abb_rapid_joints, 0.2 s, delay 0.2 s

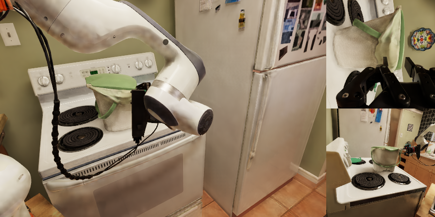R joints 13 3 -46 -136 76 81 -41, 472 19 193, 26 96 -9, 21 3 98, 38. Camera 5 -461 457, 73 54 -43, 57 -82 -5
MoveAbsJ [13.3,2.7,-45.9,-136.1,75.7,81.4,-40.5], vmax, fine, tool0;
g_MoveTo 38.4;

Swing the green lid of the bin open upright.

MoveAbsJ [11.2,11.7,-45.9,-133.2,83.0,72.2,-42.2], vmax, fine, tool0;
g_MoveTo 37.8;
